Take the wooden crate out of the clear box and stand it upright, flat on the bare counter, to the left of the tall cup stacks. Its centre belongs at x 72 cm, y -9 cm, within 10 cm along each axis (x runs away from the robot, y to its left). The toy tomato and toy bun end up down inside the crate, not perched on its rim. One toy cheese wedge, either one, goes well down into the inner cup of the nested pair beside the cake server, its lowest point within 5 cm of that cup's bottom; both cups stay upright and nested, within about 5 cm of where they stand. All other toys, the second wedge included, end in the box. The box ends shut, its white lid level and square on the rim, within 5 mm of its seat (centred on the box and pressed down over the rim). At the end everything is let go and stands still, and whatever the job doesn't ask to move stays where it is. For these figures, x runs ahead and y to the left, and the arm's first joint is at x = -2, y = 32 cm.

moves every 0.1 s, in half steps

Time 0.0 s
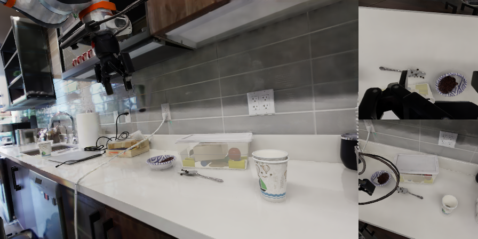C503 R454485392512598514418502557088e369428289

R518514517502512504460
R533528533506522506460
R551542550508532508460
R560550558510538512465
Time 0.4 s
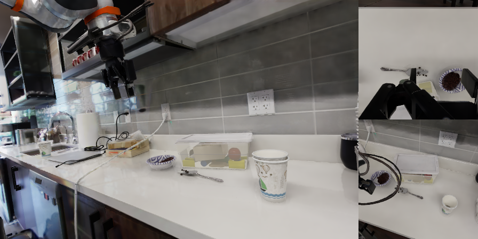C503 R457488396512598515424499565060e371425293

R566554560510540514475
R568552562510542514484
R570546562510542512494
R572542564510542512500
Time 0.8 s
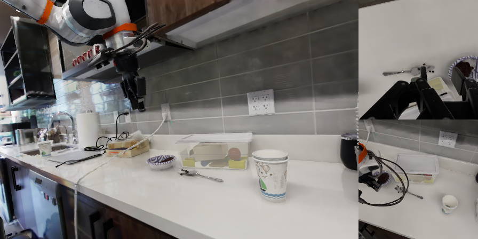C503 R465497403509598518438491578039e378419302

R572538566510542512500
R572538566510542512500
R572538568510542512500
R574538570510542512500
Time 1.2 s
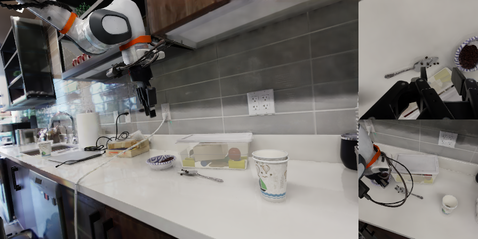C503 R474504411508597521456484588039e386415313

R574536572510542514500
R576534574510542514500
R578530574510542512500
R578528576510542512500
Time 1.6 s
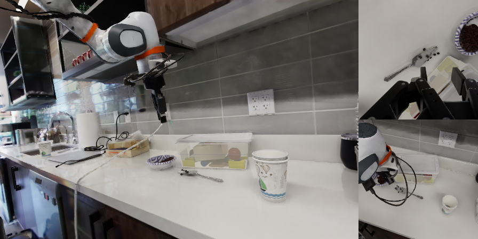C503 R483509420506597525476477594039e395414323

R578526578510542512500
R578524580512542512500
R580522580512542512500
R580520580512542512500
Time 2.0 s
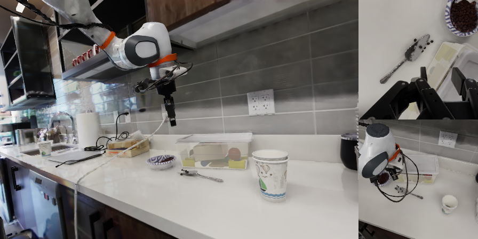C503 R492513429506596528496472596039e404414332

R560512562508530508500
R556508558508528508500
R552504556508526508500
R552502554508526508500
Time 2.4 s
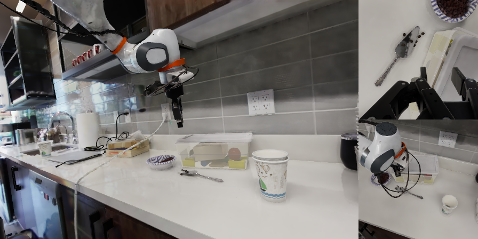C503 R499516436506595530511469595039e411416339

R543500543506520506500
R539500539506518504500
R535500537506516504500
R531498535506516504500
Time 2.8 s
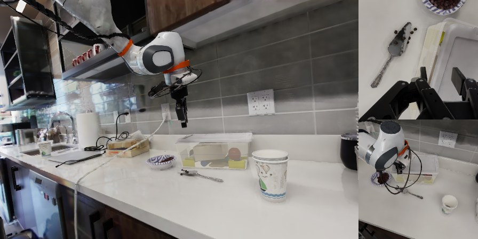C503 R503516440506595531519468593039e414417343

R529498533506514504500
R527498531506512502500
R527498529506512502500
R527498529506512502500
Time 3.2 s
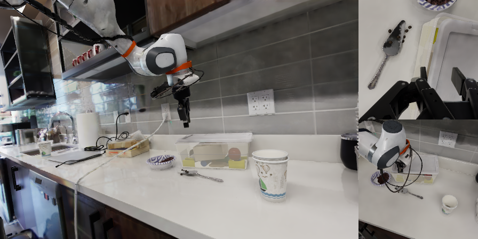C503 R505517442507594532524467591039e416418345

R523498527504512504500
R519498523504508502500
R515496518504506502500
R514496516
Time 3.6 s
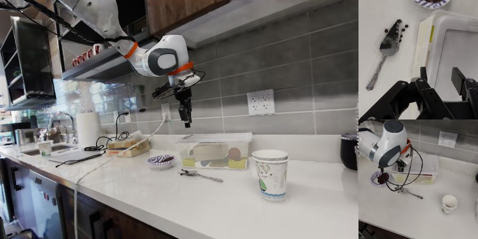C503 R506517443507594532526467591039e417419346

R512494514
R512494514
R510496510
R506498508
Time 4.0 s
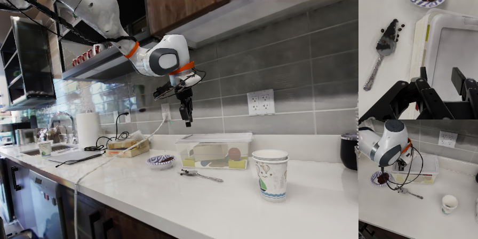C503 R508516445507594534528466590039e418419347

R502500504
hold
hold
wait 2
R522510497488502504500
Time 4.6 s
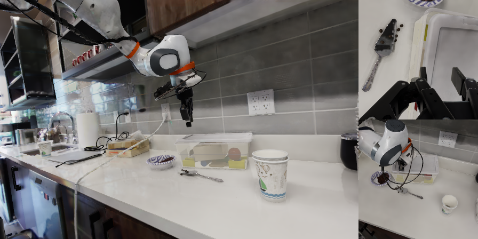C503 R508517445507594534528466590039e419420348

R544520493478506505500
R564532492468508509500
R580540492462510509500
R588544493462508509500
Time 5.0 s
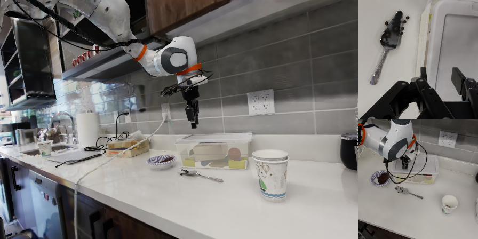C503 R515520444504598522533478592039e425424353

R590546495464508509500
R568534496472506505500
R556536498474504503500
R544534495474504503500
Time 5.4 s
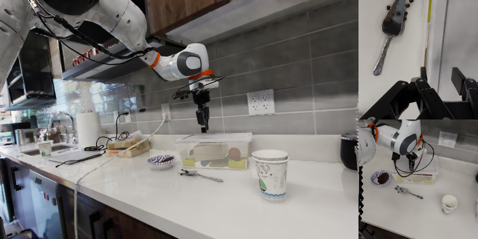C503 R524527444501600510537491592039e434432361

R536530493474504503500
R528528495480502501500
R520526495486500500500
R512522492488500498500
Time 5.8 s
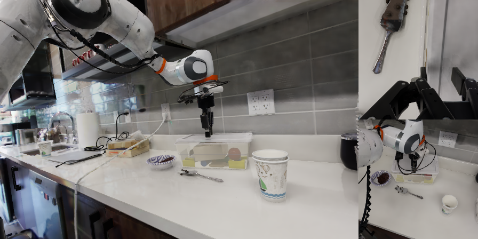C503 R527532445499600504538497592039e438437365

R506516490490500498500
R504512490490500498500
R504508490492500496500
R504508490492498496500
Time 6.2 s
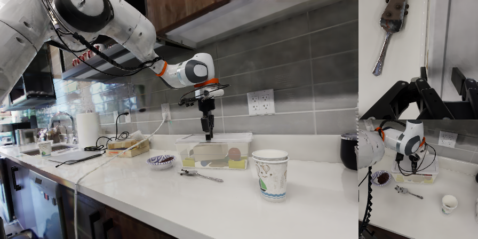C503 R527535445498600503539498592039e439439366

R506510490492498496500
R506510492492498496500
R506506492494498496500
R508502492494498494500
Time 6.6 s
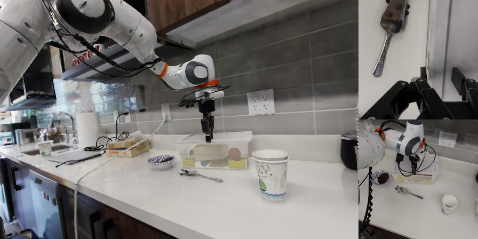C503 R527536444497600503539499592039e440439367

R508500492494498494500
R506500492494498494500
R506500492494498494500
R506500494494498496500
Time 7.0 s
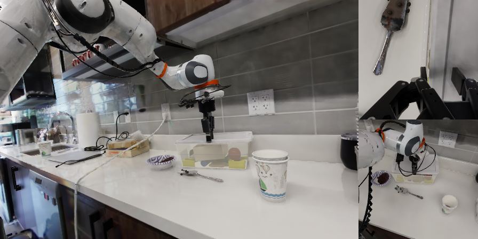C503 R528536444499600501538499592039e439439367

R504502496
hold
hold
hold
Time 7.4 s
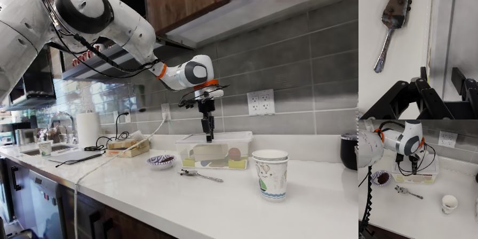C503 R528536444500600500538500593039e439439368

hold
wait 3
R498502500500500500460
R498502500500500500460
R498502498500500500463
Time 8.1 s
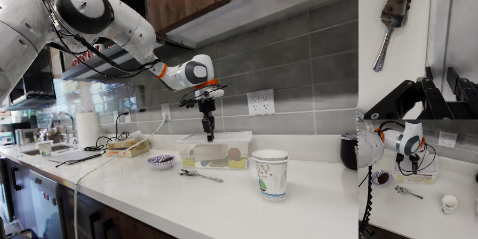C503 R529536444500600500538500593023e439439368

R496504498500500502474
R496504498500500502481
R496504498500500502481
R496504498500500502481
R496504498
R496504498
R496504498
R496504498
R494476496
R492450496
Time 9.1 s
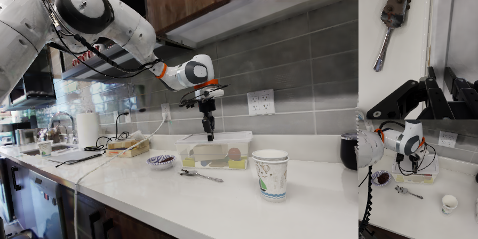C503 R528536444500600500538500592019e439439367

R479436479500502502490
R469422465502506500490
R456426447502508498490
R440438430502508498490
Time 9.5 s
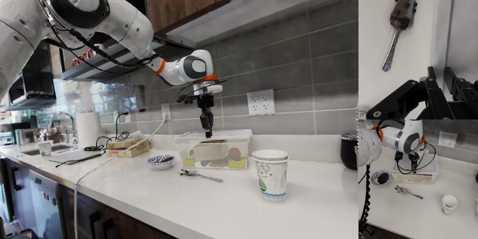C503 R526531440498600499540502592019e437436365

R428454418502508498490
R425464416502510496490
R424468418504510494490
R426470418506510492490
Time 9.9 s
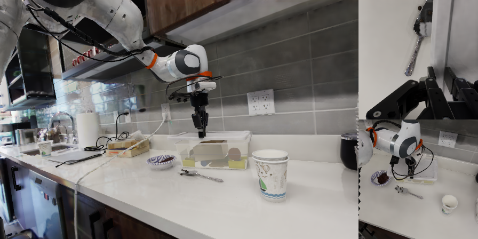C503 R517530429496600497545504589019e430428357

R426470420506508492490
R424470420506508492490
R424470422506508492490
R426472422506510490490
